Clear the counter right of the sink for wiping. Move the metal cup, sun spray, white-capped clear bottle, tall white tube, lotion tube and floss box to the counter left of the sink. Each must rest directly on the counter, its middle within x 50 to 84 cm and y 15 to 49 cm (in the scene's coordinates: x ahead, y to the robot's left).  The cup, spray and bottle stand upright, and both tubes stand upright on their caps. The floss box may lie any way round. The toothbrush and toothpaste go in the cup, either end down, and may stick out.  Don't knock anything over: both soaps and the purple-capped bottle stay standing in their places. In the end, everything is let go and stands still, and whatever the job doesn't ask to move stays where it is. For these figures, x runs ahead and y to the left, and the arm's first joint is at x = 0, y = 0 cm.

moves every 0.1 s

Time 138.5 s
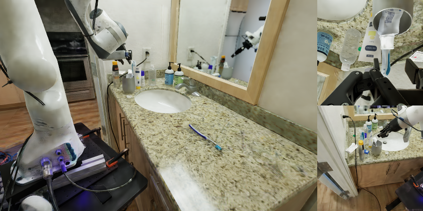C526 R453552506523573565403512521046e414448380

hold
hold
R501498500
hold
hold
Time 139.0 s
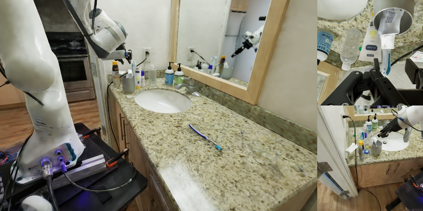C526 R453552506524573565403513521046e414448380

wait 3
R500501500e502500500
R503501500e502500501
R507502499499500499500e502500501
R511502498498500497500e502500501
R516503497497500496500e502500502
R521504496496499494500e501501503
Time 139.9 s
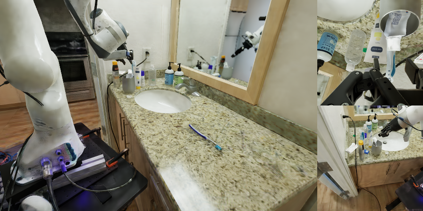C526 R456552505526573563404515522046e414448380

R525505494495499493500e501501504
R529506492494499492500e501501505
R532507490493499491500e502501505
R536507489493499490500e502501506
R539506487492499489500e502501506
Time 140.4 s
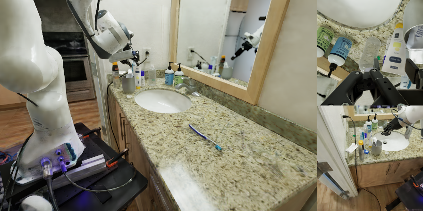C526 R468555501533575557406526521046e414448381

R543505486491499488500e503501507
R546504486490498488500e504501506
R548505485489498488500e506502507
R550505483488498488500e507502507
R551506480487498489500e508502507
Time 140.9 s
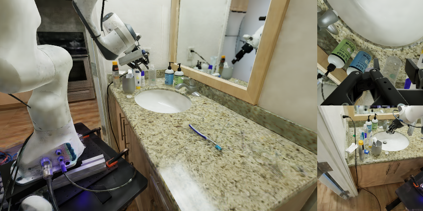C526 R485560492544578545410541516046e414449384

R551506478486497489500e509502507
R551506475485497490500e510502506
R551506473485497491500e511502506
R550507471484497492500e512502506
R550507468484497493500e513502505
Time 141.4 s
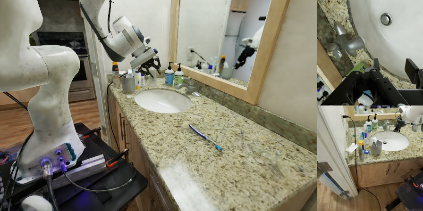C526 R503565478552580529416553504046e417450387

R549507466483497494500e514502505
R548507464483497496500e515502503
R546507463483497497500e516502502
R544506461483496498500e517502501
R542505460483496499500e518502499
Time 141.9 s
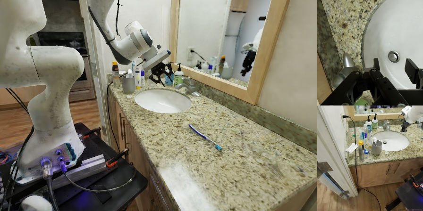C526 R518572462555583511418556491046e421451389

R540505459483496500500e518502498
R538504459484496502500e519502496
R536503458485496503500e519502495
R534502458485496504500e518502493
R531501458486495504500e518501492
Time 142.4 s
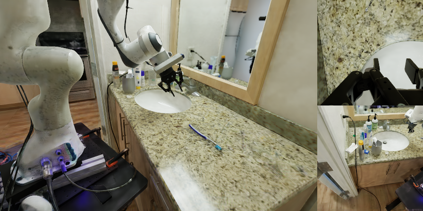C526 R530579442551586492416548475046e428452389

R529500459487495505500e517501491
R527499459488495506500e516501489
R525498460489495506500e515501488
R523497462490495506500e514501487
R521495463491495507500e513500487
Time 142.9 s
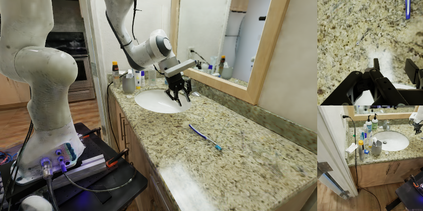C526 R536585420541588477413531463046e435453387

R520494464492495507500e512500486
R519492466492495507500e511500486
R518491468493496507500e510500485
R517491470494496506500e508500486
R516490472495496506500e507499486
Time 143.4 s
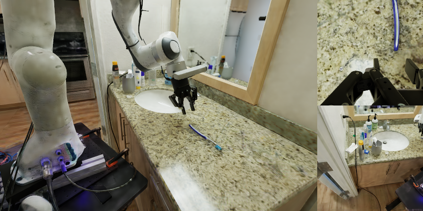C526 R539588405531590469411515457046e440454382

R515489474496496506500e505499486
R514488476497496505500e504499487
R514487478497496505500e503499487
R513486480498496504500e502499488
R513486483498497503500e501499489
